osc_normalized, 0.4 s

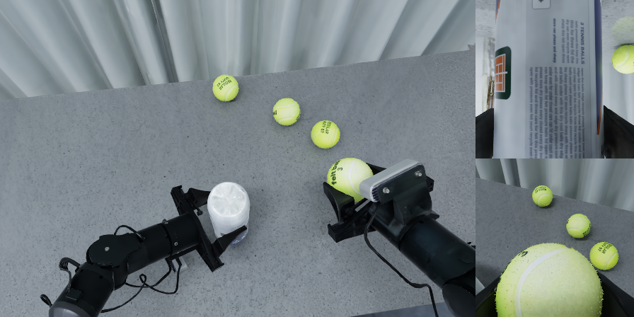R 298 -193 258, 81 26 -52, 31 -95 1, 63. L 311 -6 127, 33 -85 -41, 93 36 1, 73. Camera 138 3 737, 42 -6 -91, -15 -99 0

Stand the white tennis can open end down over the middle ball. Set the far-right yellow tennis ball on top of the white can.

[0.000, 0.000, 0.000, 0.000, 0.000, 0.000, -0.17, 0.001, 0.002, -0.004, 0.000, 0.005, -0.002, -0.99]
